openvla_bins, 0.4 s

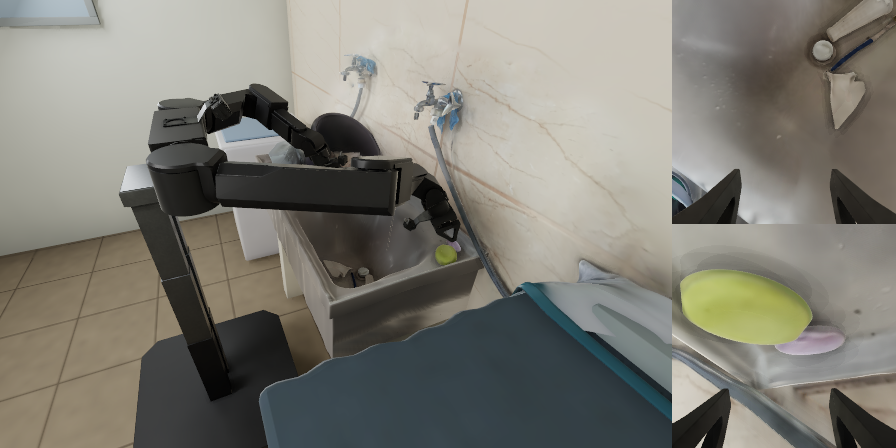R 333 24 961, 49 70 52, -5 -57 82, 59. L -12 -134 1180, 39 84 38, -52 54 -67, 53. Camera 855, 0 -83 -56

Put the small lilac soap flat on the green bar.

132 120 135 128 101 125 223 128 128 128 128 128 128 140
